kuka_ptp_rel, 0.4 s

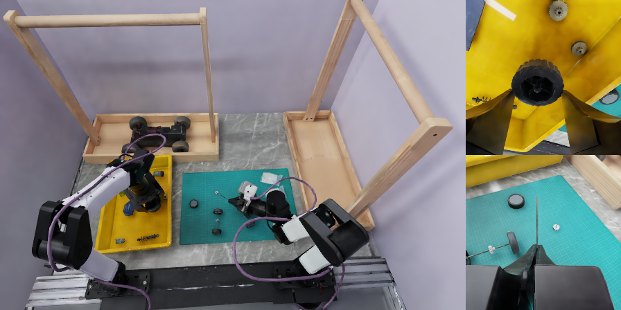R joints 29 87 10 65 -31 -13, 249 -72 85, 48 86 -16, 88 -46 11, 1. L joints -17 90 60 -52 -5 -52, 261 219 70, 15 5 -99, 59 -81 5, 57. Camera -156 -49 972, 57 -3 -82, -5 -100 1

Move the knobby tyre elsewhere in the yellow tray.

R: GRIP(0.0)
L: PTP_REL {A1 -0.06, A2 4.08, A3 4.17, A4 -2.99, A5 -0.40, A6 -15.61}
L: GRIP(46.4)
